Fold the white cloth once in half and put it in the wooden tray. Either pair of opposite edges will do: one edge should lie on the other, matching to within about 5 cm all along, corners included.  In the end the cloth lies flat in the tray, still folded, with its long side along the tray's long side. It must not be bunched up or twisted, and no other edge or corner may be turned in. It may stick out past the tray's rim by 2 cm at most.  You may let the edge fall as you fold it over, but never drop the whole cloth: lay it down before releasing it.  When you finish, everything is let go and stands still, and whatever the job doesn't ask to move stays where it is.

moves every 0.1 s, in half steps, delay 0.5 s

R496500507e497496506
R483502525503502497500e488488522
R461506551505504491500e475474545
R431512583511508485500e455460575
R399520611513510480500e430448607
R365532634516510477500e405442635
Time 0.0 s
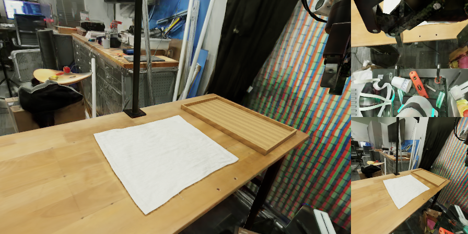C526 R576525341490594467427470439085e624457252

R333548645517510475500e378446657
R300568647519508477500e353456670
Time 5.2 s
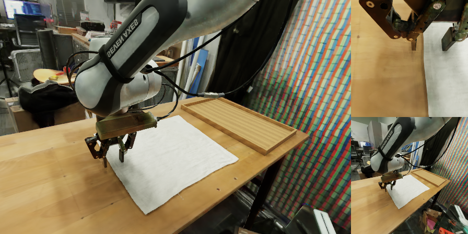C526 R462600368500600500419500441044e546471312

R500500500500500500500
hold
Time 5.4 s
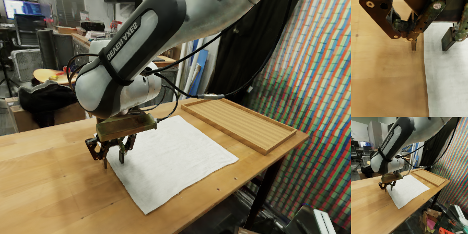C526 R462602368500600500419500441044e546472313

hold
hold
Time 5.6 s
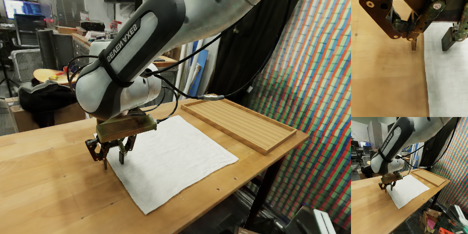C526 R462602368500600500419499441044e546472313

R501500499500500500460
R501500499500500500460
R501502499500500500460
R500504494500498500468
R501506493499498499477
R501506493499498499486
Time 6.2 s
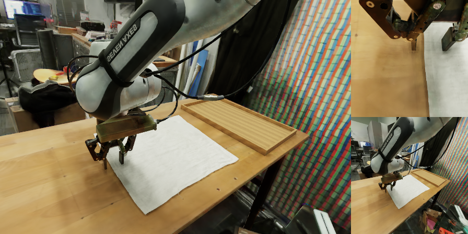C526 R462602368499600500419499441041e546472313

R501506493499498499491
R501506493499498499491
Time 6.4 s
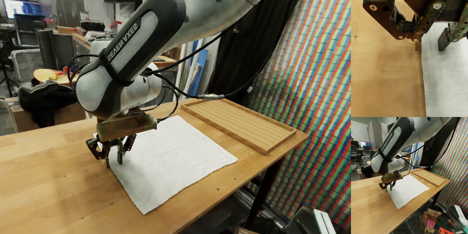C526 R462601369499600500419500441023e546472313

R501506493499498499491
R501506496
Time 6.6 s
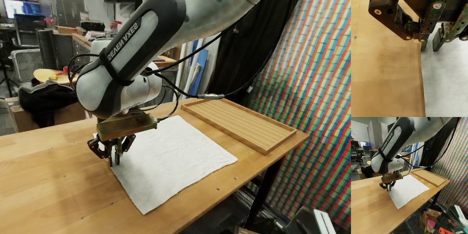C526 R462601369499600500419500441009e546472313

R503482497
R504458498
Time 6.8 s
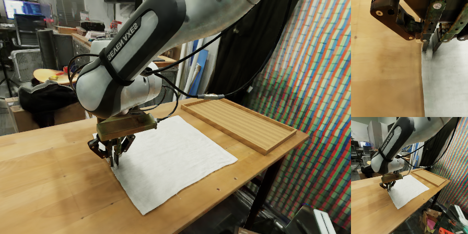C526 R462601368499600500419500441009e546472313

R510426501
R513394507
R512402508
R510424510
R510452510
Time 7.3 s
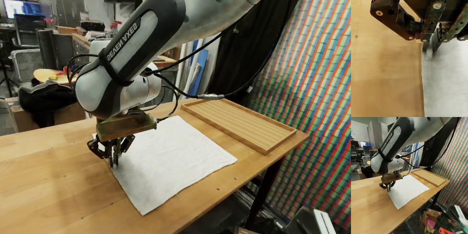C526 R462601368499600500419500441009e546472312

R510474510
R510482510
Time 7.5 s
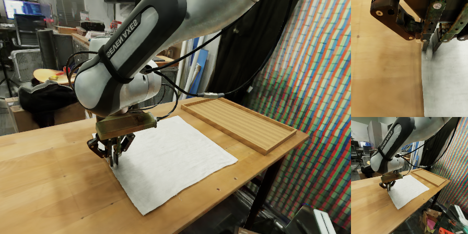C526 R462596368500600499419500441009e548469311

R510482510
R510482510
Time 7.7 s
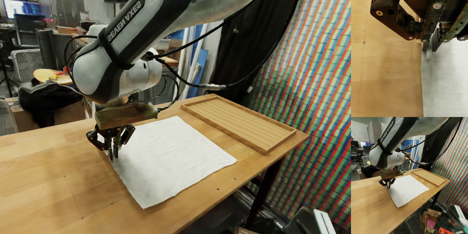C526 R462591368500600500420499441009e549468310

R509484508
R506486505
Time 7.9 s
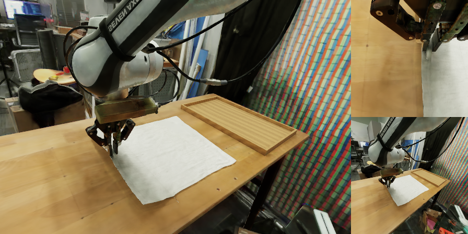C526 R462590368500600500420499441009e550467310

R503492500
hold
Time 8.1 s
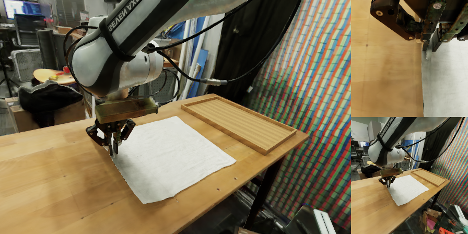C526 R462590368500600499420500440009e550467310

R500504497
R500504497
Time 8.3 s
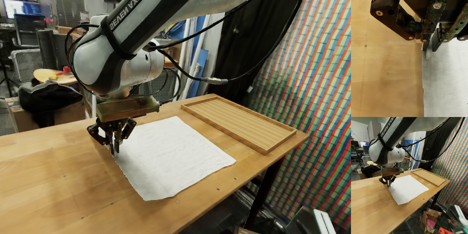C526 R463588369500600499420500441009e551467310

R500504497
R499504499
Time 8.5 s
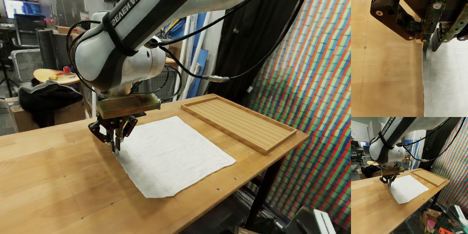C526 R463587369500600500420500441009e551466310

hold
hold
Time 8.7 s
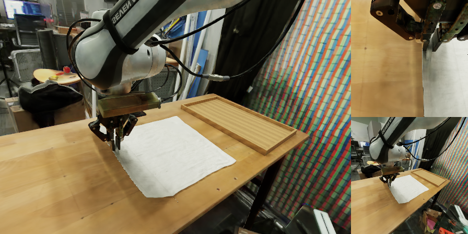C526 R464587369500600499420500441009e551466310

hold
hold
hold
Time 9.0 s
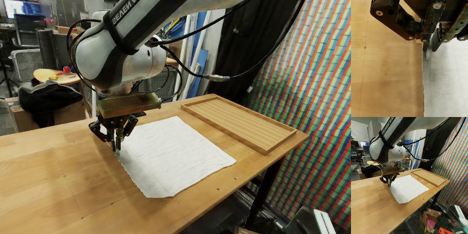C526 R463588369500600499420500440009e551466310

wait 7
R497468500
R496434502
R506402508501498501491
R520382513
R543382524
R562390536
R577404550498498496491
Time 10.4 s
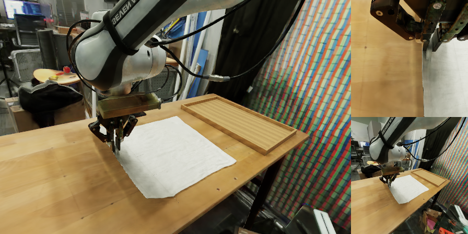C526 R463585369499600500420499440009e552465309

R584414553
R585428552496496499491
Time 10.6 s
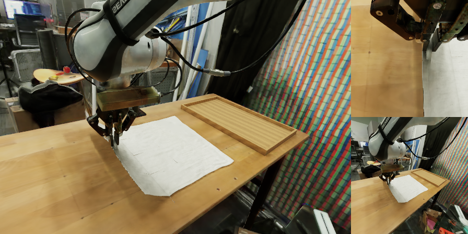C526 R463577370498600501420499440009e555463308

R585438549493496502491
R569454534493496502491
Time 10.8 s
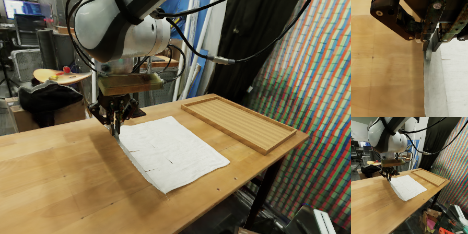C526 R465571372498600501420499440009e558461307

R572464534488496508491
R576472535485496513491
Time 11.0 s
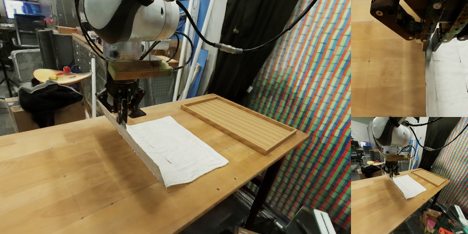C526 R470564376498600501420499440009e561458306

R568478530485498513491
R566484529484498515491
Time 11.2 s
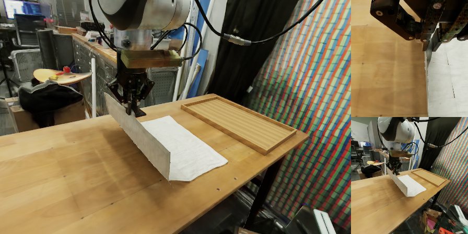C526 R476559382497600500421498439009e565457306

R557490521482498516491
R553494519479496519491
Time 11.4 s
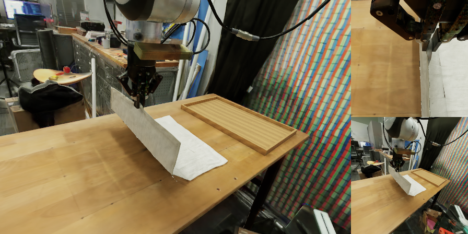C526 R479557384495600499421496439009e567456306

R555496521479496519491
R555500523480496522491
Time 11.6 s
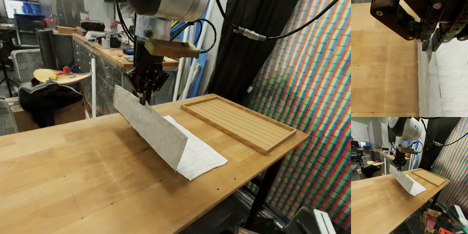C526 R484556387491600496422490438009e569455306

R552504524480496522491
R549508524480496522491
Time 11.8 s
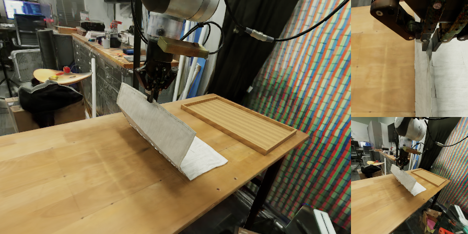C526 R487555390487599492422485439009e571455307

R548512525478496521491
R554522533475496524491
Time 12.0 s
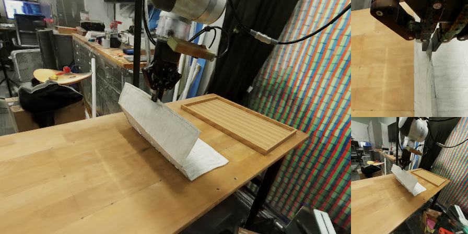C526 R492556393480597486424476440009e572455309

R558532543476494526491
R550528543480496522491
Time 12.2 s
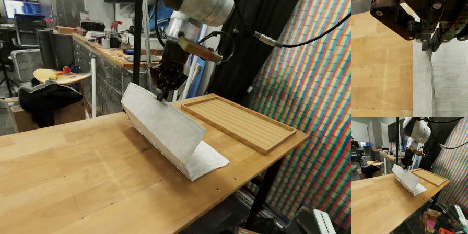C526 R494556394475595483426470440009e573455310

R550534549484494518491
R547538549486494512491
